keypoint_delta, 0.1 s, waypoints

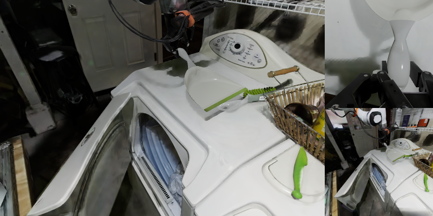R 62 292 727, 17 96 20, -81 25 -53, 35. Camera 450, -2 61 80, 100 3 0

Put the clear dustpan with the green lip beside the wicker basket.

R488500419465510487522492521
